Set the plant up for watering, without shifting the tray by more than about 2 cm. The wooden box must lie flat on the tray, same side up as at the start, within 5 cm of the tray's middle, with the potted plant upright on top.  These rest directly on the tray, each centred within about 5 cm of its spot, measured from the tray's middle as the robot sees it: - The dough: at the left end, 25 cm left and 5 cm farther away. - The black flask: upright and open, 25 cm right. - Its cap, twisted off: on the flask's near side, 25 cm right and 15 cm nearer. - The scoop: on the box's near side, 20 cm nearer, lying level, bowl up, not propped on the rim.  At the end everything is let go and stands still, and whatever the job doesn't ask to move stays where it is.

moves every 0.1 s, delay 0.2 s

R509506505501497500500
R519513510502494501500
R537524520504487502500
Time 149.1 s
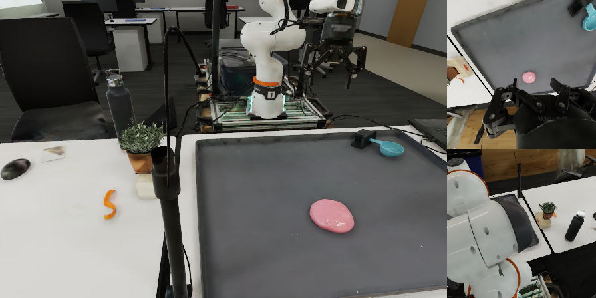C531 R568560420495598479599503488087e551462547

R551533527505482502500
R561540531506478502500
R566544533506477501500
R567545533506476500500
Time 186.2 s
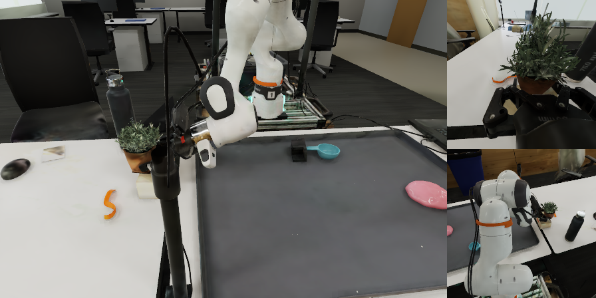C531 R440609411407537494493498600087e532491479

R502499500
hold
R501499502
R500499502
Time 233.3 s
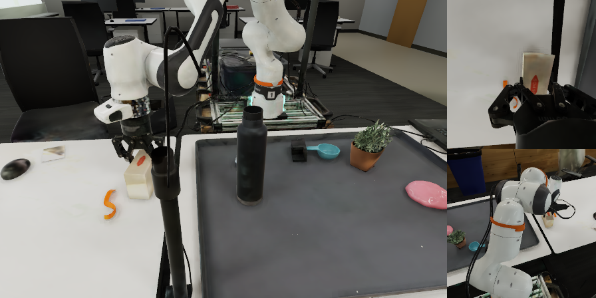C531 R442615410500600500600500498059e514492486

R503500500
R503500500
R503500501
R502500501
R501500502
R501500502
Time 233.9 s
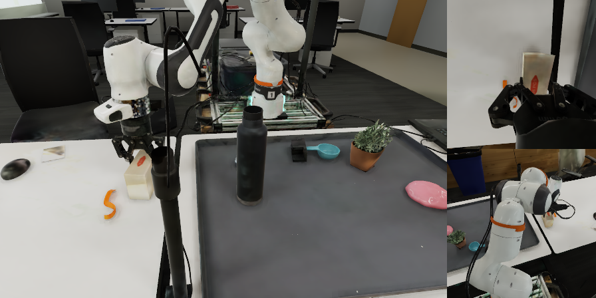C531 R442615409500600499600500498059e514492486

R501500502
R501500502
R501500502
R501500502
R501500502
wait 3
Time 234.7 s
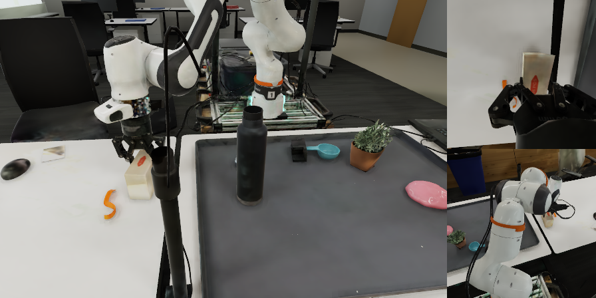C531 R443615409500600499600500498059e514492486

R502487502
R504474503501501501490
R520465510501502505490
R536458515501504508490
R557455524502506513490
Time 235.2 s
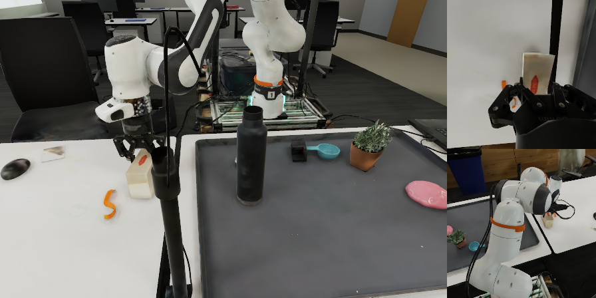C531 R444614410500600499600500498059e515490487

R571455531502507517490
R581457535501508519490
R586458536500508519490
R586460534500508519490
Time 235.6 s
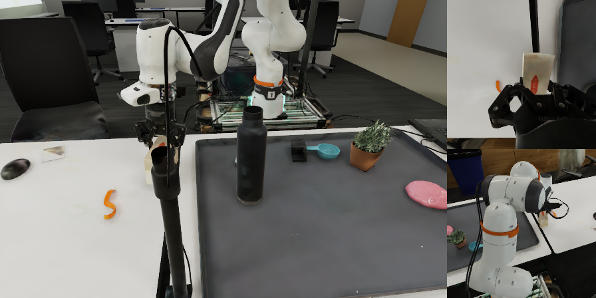C531 R459605415490599502599510494059e526479495

R584461530499509519490
R582464523499509519490
R581466519500510519490
R580469508501510520490
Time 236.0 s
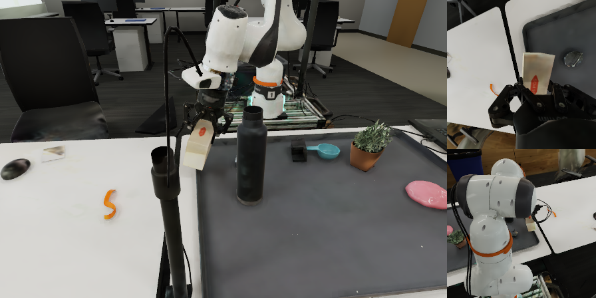C531 R487598424473596506596527489059e539468511

R578472498501509520490
R575479485501509521490
R573485475501509522490
R569492464502510522490
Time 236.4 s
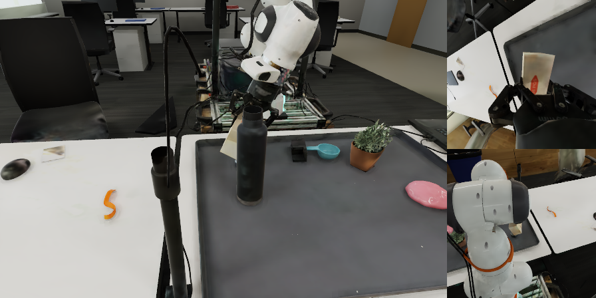C531 R516593429460591511590541484059e546465519

R568499453502510522490
R568507445503510522490
R569514440504510522490
R570519436504510522490
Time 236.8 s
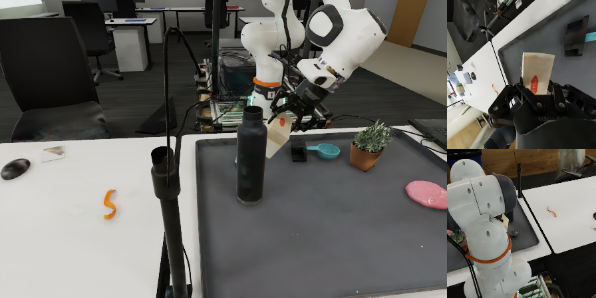C531 R542592426446583516580556480059e553468510

R571522434504511522490
R564524437504510520490
R558525441503510519490
R541528452501509515490
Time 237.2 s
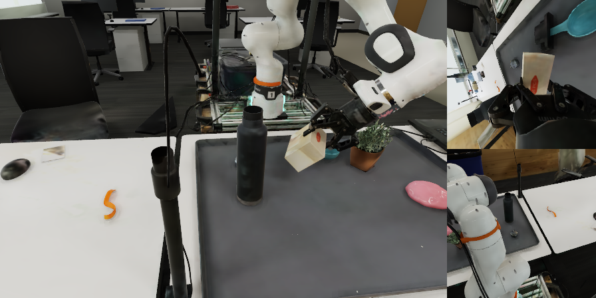C531 R564598414434571524569570480059e565482489

R527529462500508512490
R512518473498507509490
R503505480497506507490
R500493484497505506490
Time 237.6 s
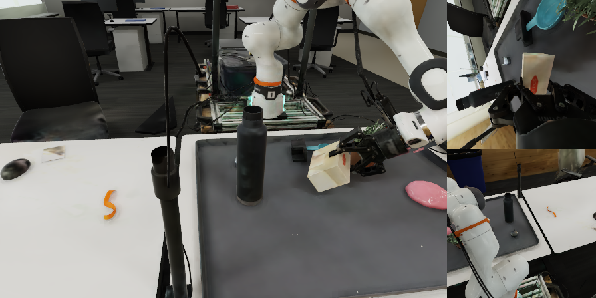C531 R577609405429563530561577481059e576502475

R500486487496504506490
R500486489496504505490
R499488491497503505490
R500491491497503505490
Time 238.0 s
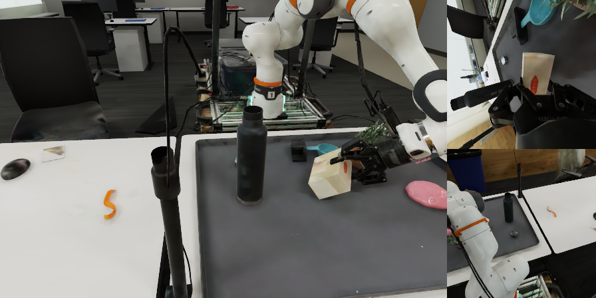C531 R578611403428562531559578480059e578508472

R502494492497502503490
R502497493498501502490
R502498496
R500499498
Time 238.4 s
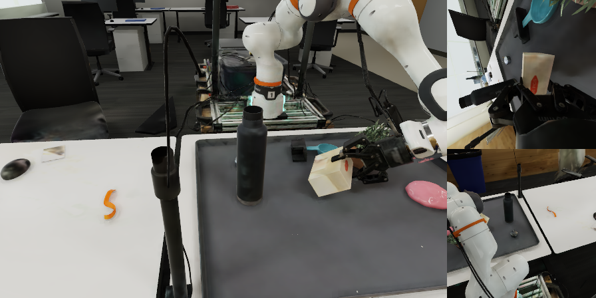C531 R577609401427560532556580477059e579509472

hold
R498499500
hold
hold
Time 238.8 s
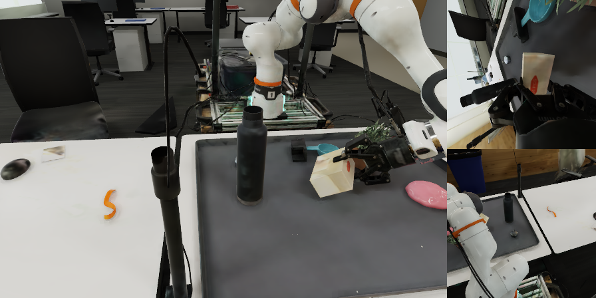C531 R578609400426560532555580476059e580510471

R499505501
R499511501
R499514501
R499515501
R500512499
R500509498
R501506496
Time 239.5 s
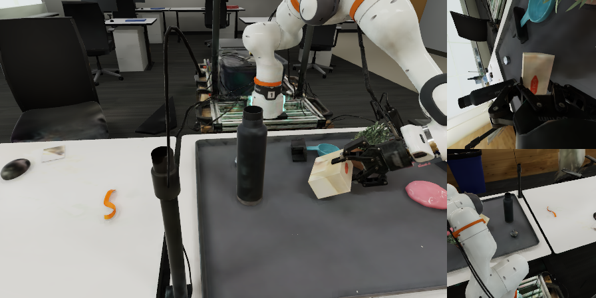C531 R577611401426559532554581477059e580511471

R501504496
R501504496498499498528
R501504496498499498528
R501504496498500499528
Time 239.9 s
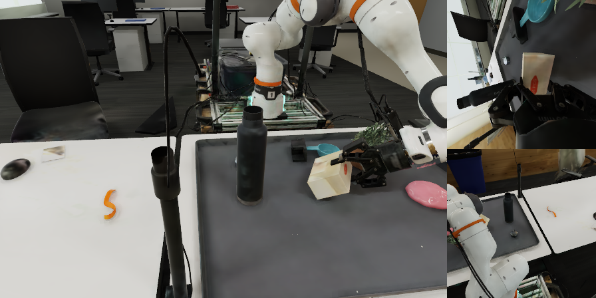C531 R577612402426558533554581477059e580512471

R500503497499500499521
R500503498499500499511
R500503499
R499502500
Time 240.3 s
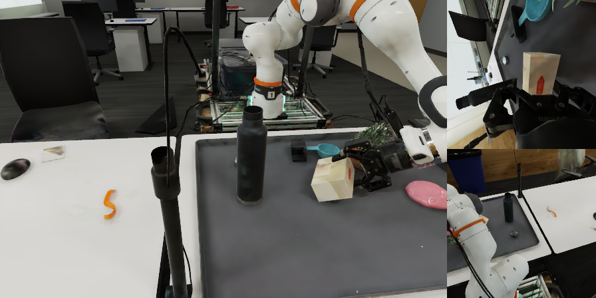C531 R577612401426559532554580476086e580512471

R499502501
R499501501
R499501502
R499501502
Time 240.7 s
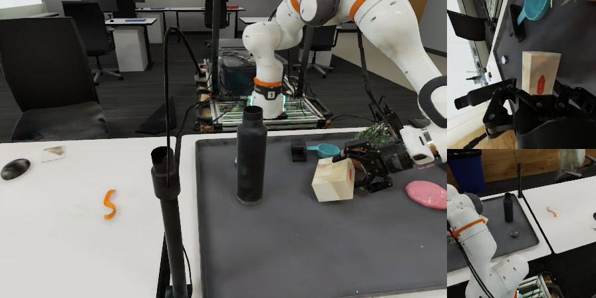C531 R577613400426560531555580476087e580512471

R499501502
R499501502
R502505501
R506508500
R509512499
R511514498
R515511495
R519507492
R523498490
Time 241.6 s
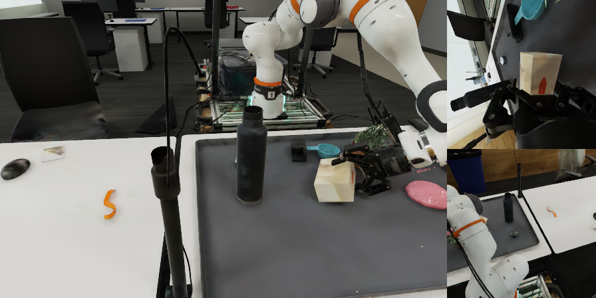C531 R578616401427560531555580476087e581514470

R525490490
R524478491
R524470492
R518475495
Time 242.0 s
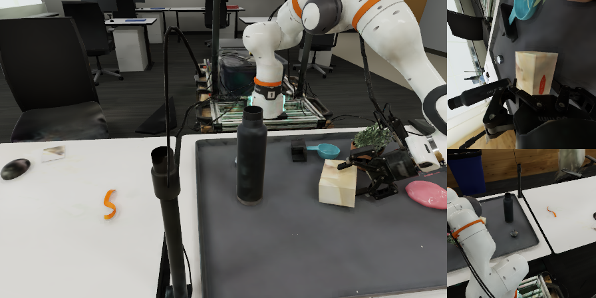C531 R582617398427561530556579475087e582517470

R513484497503500500500
R508493500504499500500
R505498501504499500500
R504499502504500501500
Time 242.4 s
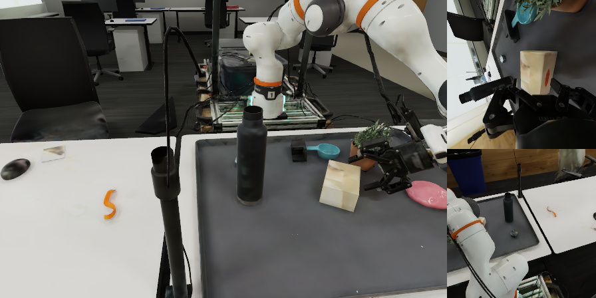C531 R586610396427561530555579473087e584519470

R505498502504500501500
R505497500
R505497499
R503497498
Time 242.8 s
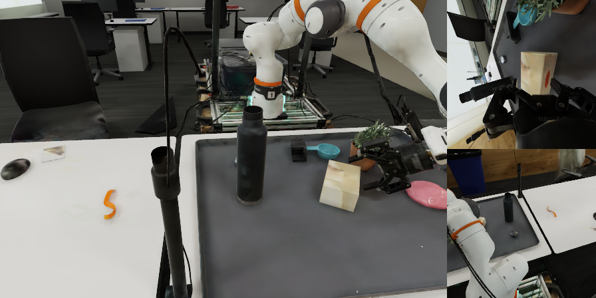C531 R587610397426560531555580475087e585520470

R501498498
R499499499
R498499500
R498500500
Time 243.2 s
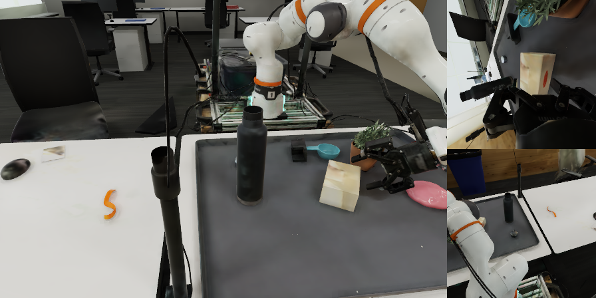C531 R588610396426560532555580477087e586522470

hold
hold
hold
hold
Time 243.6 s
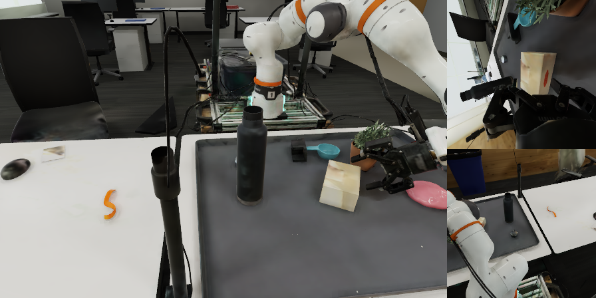C531 R588610396426560532555580476087e586522470

R503486500500499499500
R505471500
R516457503503491496500
R526446506506484493500
R538447514510474490500
R543451523513466489500
R543458527515460490500
